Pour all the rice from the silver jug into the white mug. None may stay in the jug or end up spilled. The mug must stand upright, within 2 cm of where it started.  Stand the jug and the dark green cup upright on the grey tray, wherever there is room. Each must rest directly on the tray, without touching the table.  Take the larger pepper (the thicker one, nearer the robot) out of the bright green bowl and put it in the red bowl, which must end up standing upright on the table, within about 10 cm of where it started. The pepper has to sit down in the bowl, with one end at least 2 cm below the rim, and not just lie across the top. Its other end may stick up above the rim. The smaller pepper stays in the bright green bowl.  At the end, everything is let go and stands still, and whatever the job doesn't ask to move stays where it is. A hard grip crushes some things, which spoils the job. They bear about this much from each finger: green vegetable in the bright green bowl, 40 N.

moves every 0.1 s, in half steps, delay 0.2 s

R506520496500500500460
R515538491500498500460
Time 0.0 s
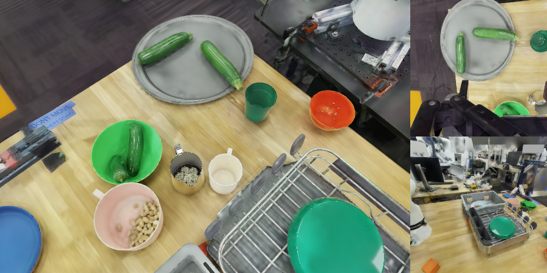C564 R513545359492597523559523422087e623465402

R529580482498494499460
R542612472497488501460
R558646463494476500469
R568666459491466501478
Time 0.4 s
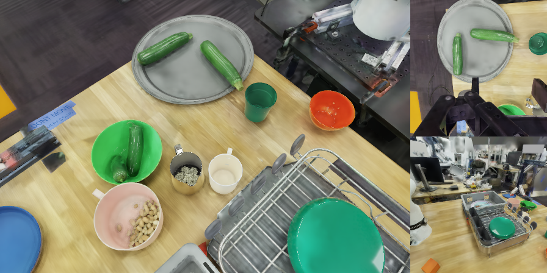C564 R516553358492597523562523425058e623465402

R576676457487454499487
R579676461486446497500
R578676462486442497500
R576674462487440495500
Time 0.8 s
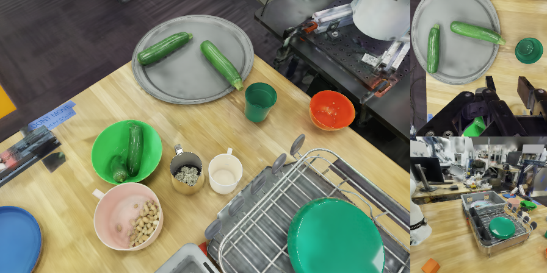C564 R526579351489598517575519437035e622465402

R574676461488442493500
R570678459490444492500
R560672464492454493500
R548666467493464495500
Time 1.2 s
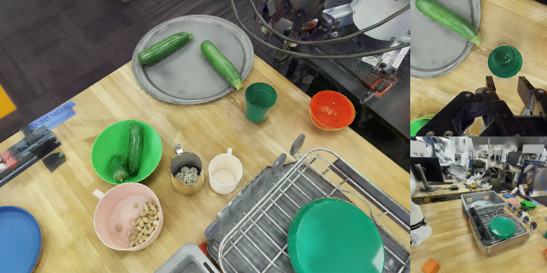C564 R539608344489599506592513462035e613466395

R528638479497476497500
R513612484499486497500
R500570489
R489536489
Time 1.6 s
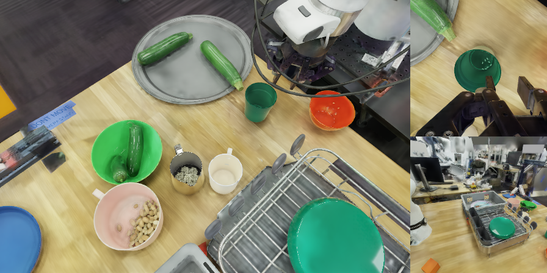C564 R546628341491600503596510474035e600469384

R483512489
R483500489
R488498493
R495498496
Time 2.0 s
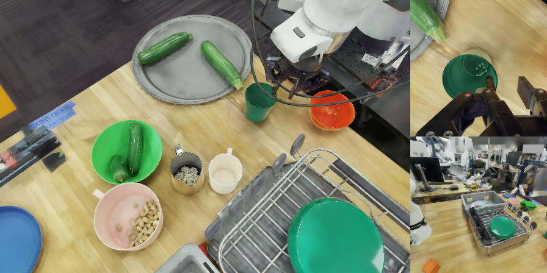C564 R545631340491600503596510474035e594471380

hold
hold
hold
hold
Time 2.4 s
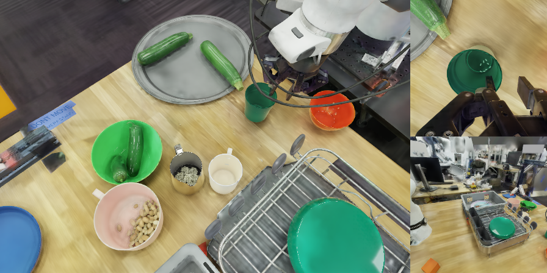C564 R545631340490599503596510474035e594471380

R497516503
R491530505
R490546504
R490556504
R491554501
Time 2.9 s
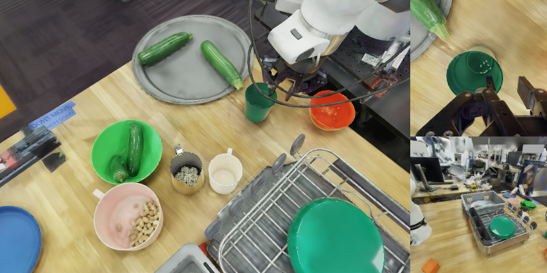C564 R544633340490599502596510474035e592473378

R493550497
R493534495
R493518495
R493506495
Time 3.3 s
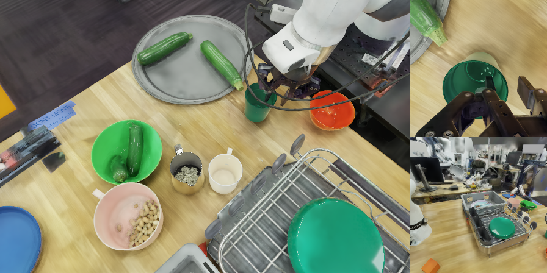C564 R544640341490600503596510474035e586476373

R495500496
R496498499
hold
R498498499500500500465
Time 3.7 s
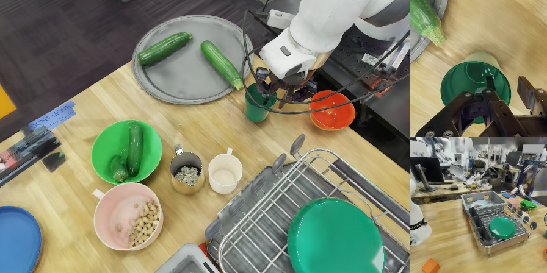C564 R543641341490600503596510474035e585478371

R499498497500500500465
R501498498500500500468
R500500500500500500477
R496482499500500500486
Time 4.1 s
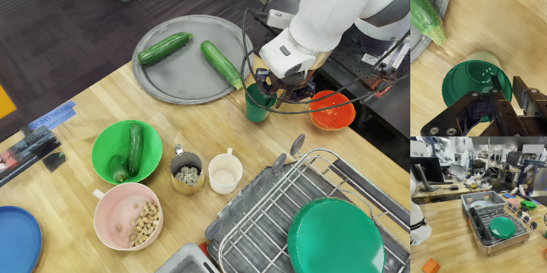C564 R543641341490599503596510474014e585478371

R493466497500500500494
R465440512500498500494
R438416531502496501494
R404404562502486501494
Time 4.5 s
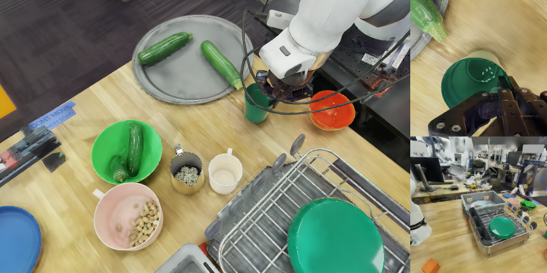C564 R542640339490600502596510474006e586477373

R386404585502480501495
R376418603503474499495
R375434611503470497495
R389466604503472497495
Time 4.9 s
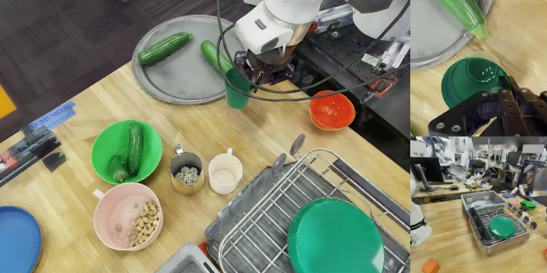C564 R525628349488599501597512479006e587473383

R402490592501474496495
R435532569500480494495
R461568549500486494495
R488590523499490493495
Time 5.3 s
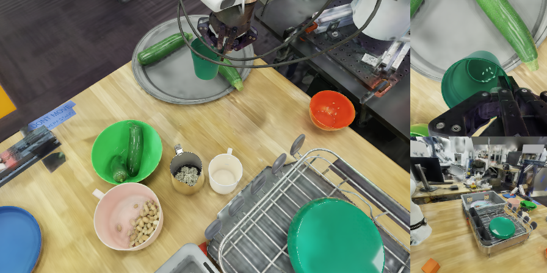C564 R508624365487599501599513490006e585473388

R501596507498492495495
R506580502499494497495
R503560503
R497534503
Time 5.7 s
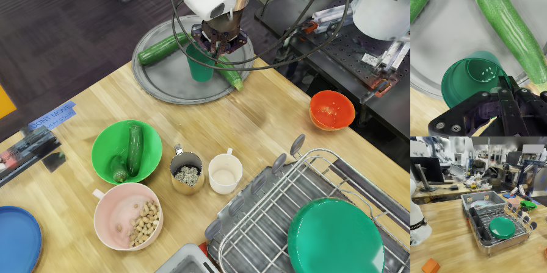C564 R508636368490600501599510492006e576478388

R494514500
R491502501
R493500501
R495500502
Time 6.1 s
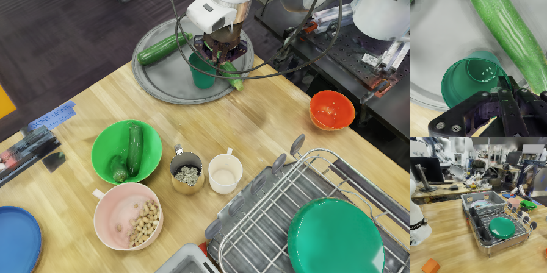C564 R509640368490600501599510493006e572481386

R497500503
R497500503
hold
hold
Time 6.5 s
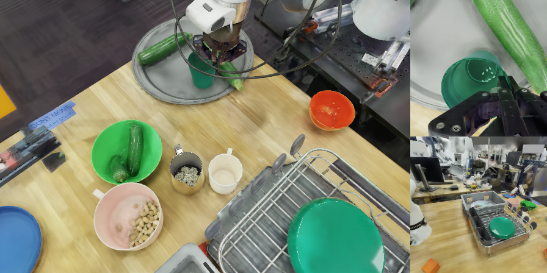C564 R508640368490599501599510493006e571481386

hold
hold
hold
hold
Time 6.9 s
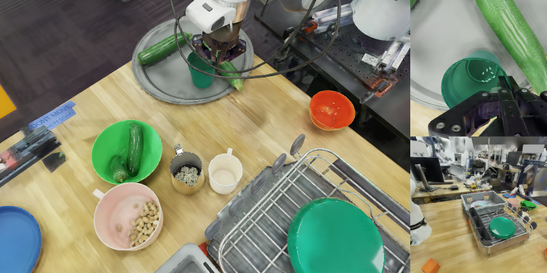C564 R508640368490599501599510494006e571481386

R500500500498500499530
R500500500498500499530
R500500500498500499528
R501500498498502499519
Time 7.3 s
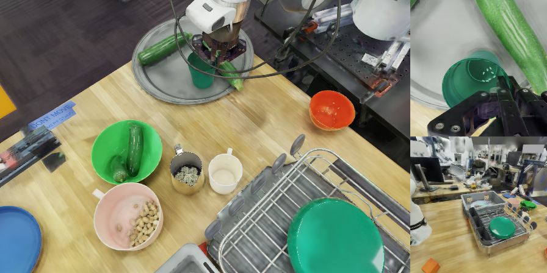C564 R508640368490599501599510495017e571482386

R503484497498502499510
R506468496
R507434492
R510404491498500499500
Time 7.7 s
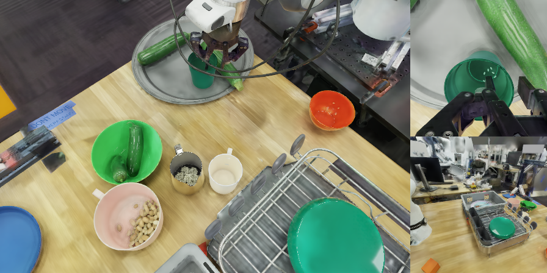C564 R508640368490599500599510495036e572481387

R506388470491494496500
R502384451483490495500
R498406436473482493500
R492430428466478493500
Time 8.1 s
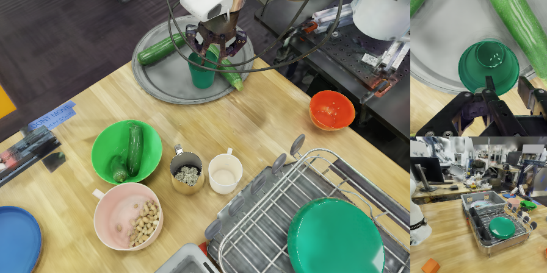C564 R505629362489599495599511496036e578477390

R481454415459474490500
R470472404451470487500
R455486381441464480500
R443498363432462477500
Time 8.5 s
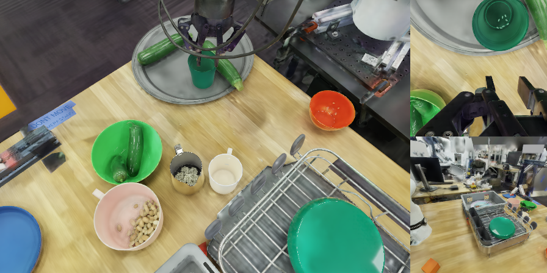C564 R502619351493597475599509505036e580475394

R434510353430462476500
R430520349429466473500
R433532356441472476500
R439540363453480479500
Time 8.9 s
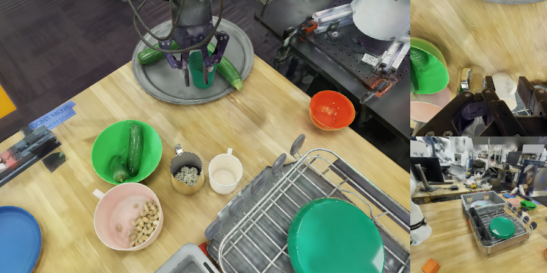C564 R495618333509585448597503522036e569483399

R456546390467486485500
R472548413478490489500
R488534444488492493500
R499516465494492493500
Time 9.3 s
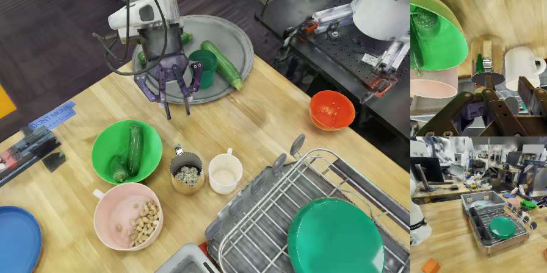C564 R486625317518572433596501528036e553498403

R503502482497492497500
R506496490499492497500
R512494492501492496500
R514496493501492496500
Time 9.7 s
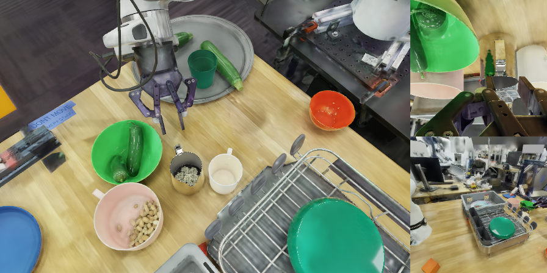C564 R485627314519570432596502528036e550503403

R513498494501494496500
R508500497
R504502500
R501504503
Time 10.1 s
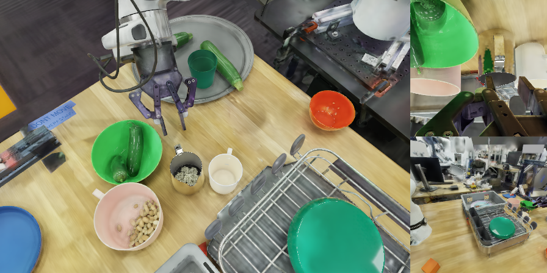C564 R486626313522570432595501532036e550503403

R500504504
R499502504
hold
hold
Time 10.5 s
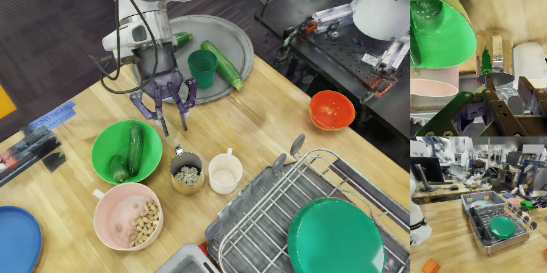C564 R486626314522570433595500532036e550503402

hold
hold
hold
R503518493
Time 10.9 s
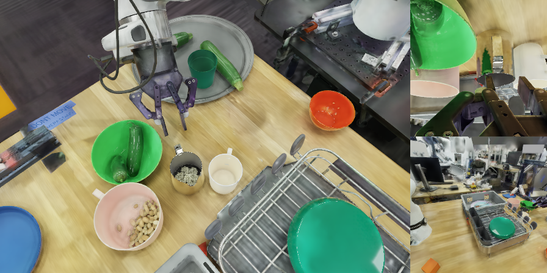C564 R486626313522570433595500531036e549504402

R506538485
R507558477
R506576470
R499574471
R495566476
R491544485
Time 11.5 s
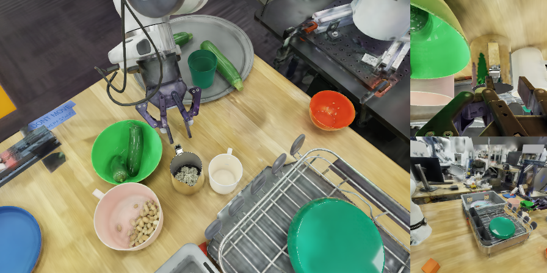C564 R489634310524570433595497532036e547508400

R490530492500502506500
R489516496500502506500
R488508497499500508500
R487504499499500508500
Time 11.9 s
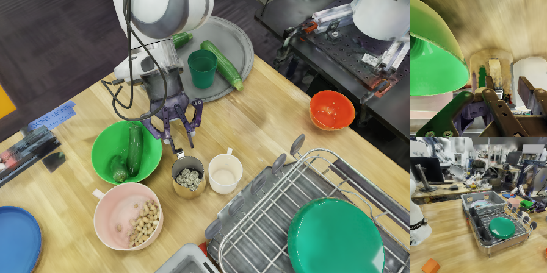C564 R490639309525570433595497531036e545512399

R490506498500500506500
R494506498500500506464
R497506497499500504464
R499504497499500504468
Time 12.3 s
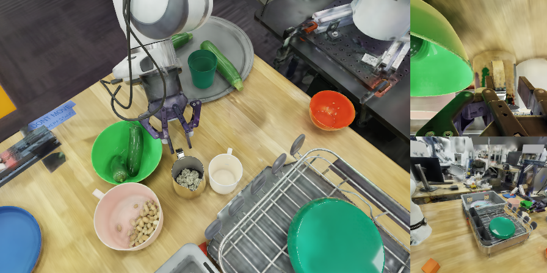C564 R488639309523571433595499531028e545512399

R501500498497500501477
R499480491498500499486
R497462486498500499486
R494432478506498502486
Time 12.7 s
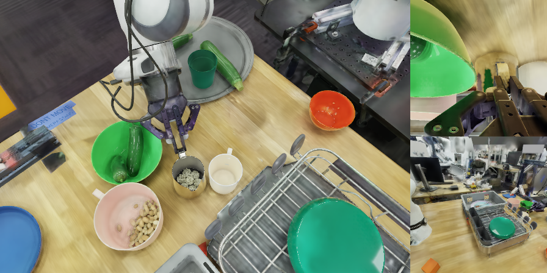C564 R488639309522571433595500531015e545512399

R490402477514496503490
R491372485535490510490
R498348495552484515490
R511352520569480521490
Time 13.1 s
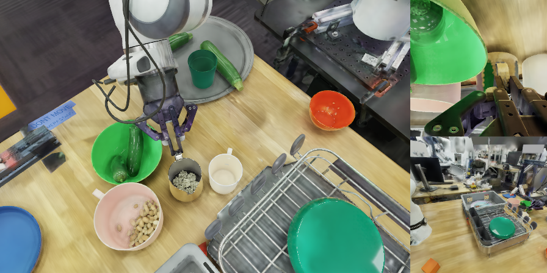C564 R485633305521574436594503534015e548507395

R521362539579478528490
R532390554582480531490
R539414563583482536490
R548440563581484539490
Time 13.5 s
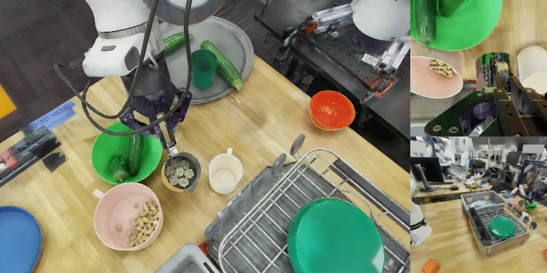C564 R484615304515593467588503548015e559494383

R553454560578484542490
R560466550574484547490
R563472541570484550490
R560482527562486549490
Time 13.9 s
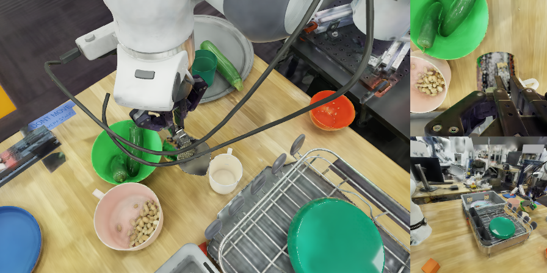C564 R490610308494600506579501561015e571486373

R556488516555488546490
R540488512543494539490
R526488510530498532490
R508486516519504523490
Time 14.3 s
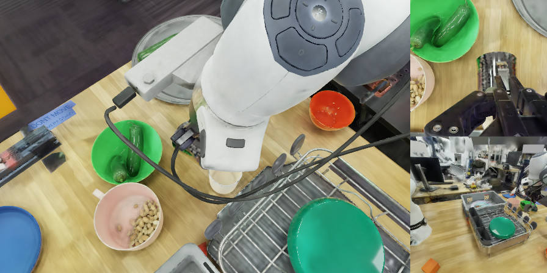C564 R499611306470590532571498571015e578485364

R495486524511508515490
R491486529507510509490
R489484528504510506490
R492484525504510506490
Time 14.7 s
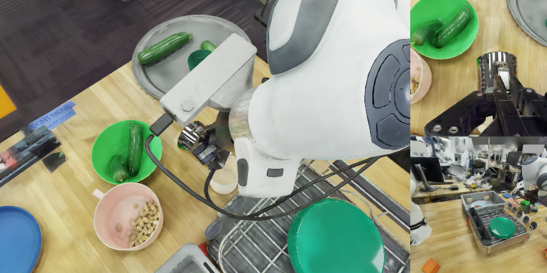C564 R501611305463585537569499573015e581485361

R494484521504510506490
R495484517502508505490
R496486509500504504490
R498486506
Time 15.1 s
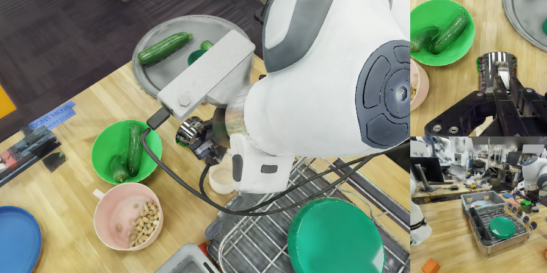C564 R500611308463584539571499570015e581485361

R501488503
R503492503
R504498501
R506502502
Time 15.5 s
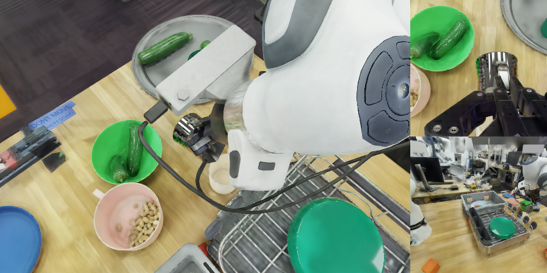C564 R499609308462584539572500570015e581485361

R506504502
R505504504
R503502503
hold
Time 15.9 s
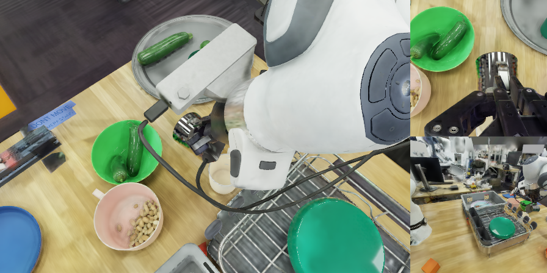C564 R500609308462584539572500570015e582484362

hold
hold
hold
hold
hold
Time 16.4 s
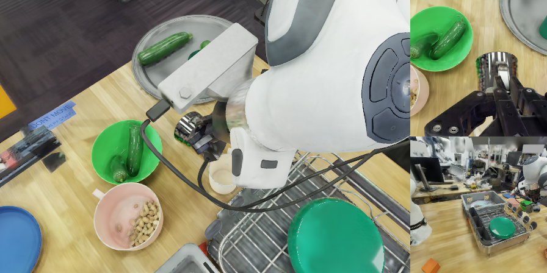C564 R500609309462584539572499570015e582484362

hold
R503498493506500507490
R506494490511500511490
R513488484519502518490
R518482481525502523490
R515488478527502524490
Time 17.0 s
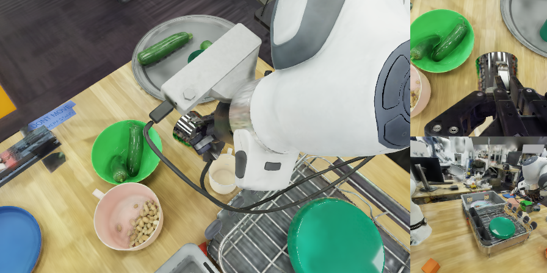C564 R501608308458581542571500570015e583484360

R510496474525504523490
R504508474522504520490
R500514474520504519490
R497518475521504517490
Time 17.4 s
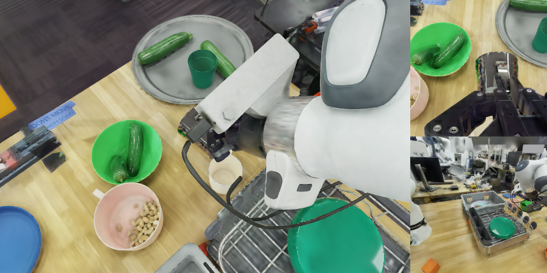C564 R505605306449570550571500571015e586485356

R498518473521504517490
R500516472521504517490
R501516470519504518490
R503516471519504518490
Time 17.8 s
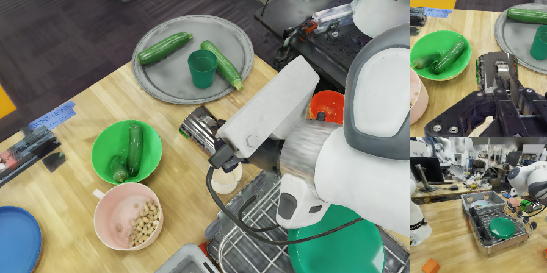C564 R507606304443560557571500571015e587490350

R504516474520504519490
R504516474521504517490
R504518474521504517490
R504518474520504519490
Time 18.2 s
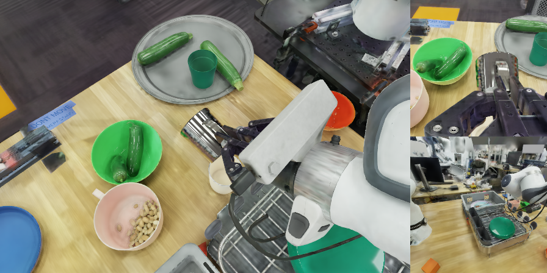C564 R509606302439551560571500571015e588494345

R504518474520504519490
R506518474520506519490
R509518473520506519490
R509520473522506520490
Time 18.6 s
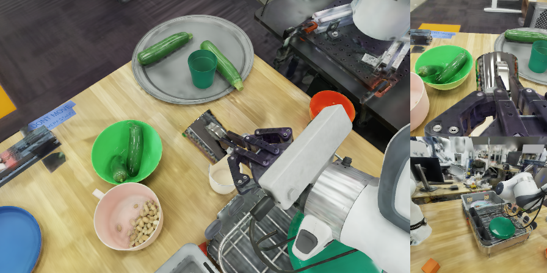C564 R511607300435541564571500571015e590499339

R509520473522504520490
R510522474522504520490
R510522474522504520490
R512522475522506520490
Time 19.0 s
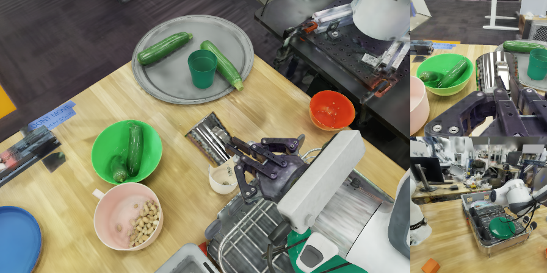C564 R513607297432529567571500571015e592506333

R512522475521506522490
R512522475521506522490
R514522476523504522490
R510522480517504516490
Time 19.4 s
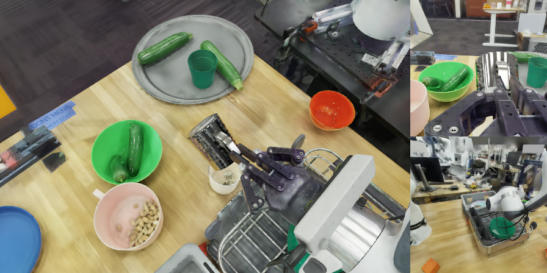C564 R515608294430517570571500571015e594514328

R505520487513506510490
R501518492509506506490
R500512496505506504490
R499510497506506502490
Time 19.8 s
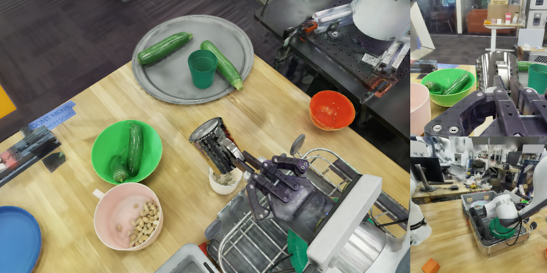C564 R516609292429509570570501571015e596521325

R503512499506506502490
R499510504498504495490
R493506508492504488490
R481492520478502474490
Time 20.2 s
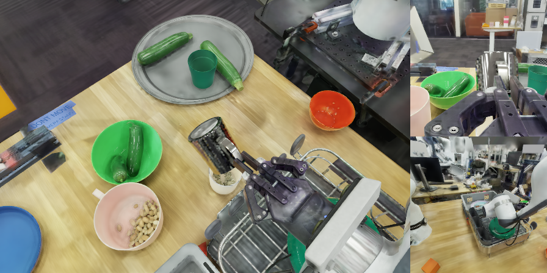C564 R516610292430507571571501570015e595522324

R470482531464502462490
R463472550451502446490
R462460567442502436490
R471454572441502437490
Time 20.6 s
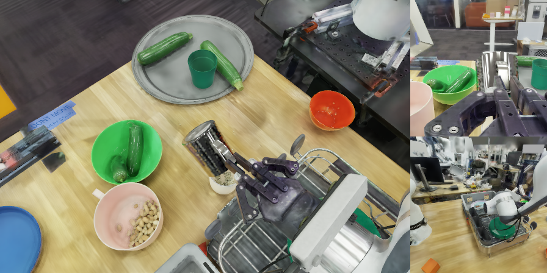C564 R508610294433526569572501569015e590513331

R485450574445502443490
R498456575446512448490
R505468573444520452490
R505488579440528452490
